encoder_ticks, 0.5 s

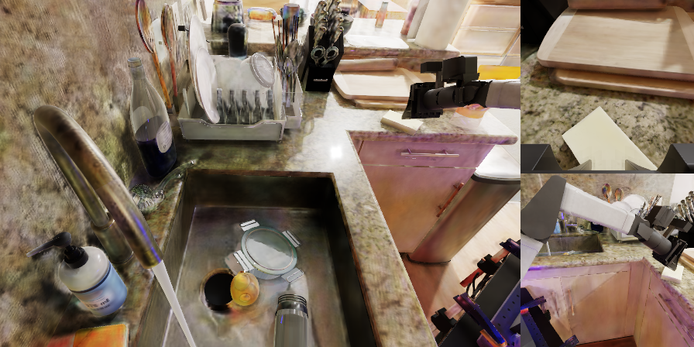R joints -22 126 104 -11 5 3, 556 -237 45, 74 -38 -56, -46 -89 0, 37. Camera 218 612 488, 59 -44 -68, -58 -82 4
1797,3486,3233,1917,2099,2084,37

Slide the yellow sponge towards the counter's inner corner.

1796,3544,3291,1889,2093,2081,37
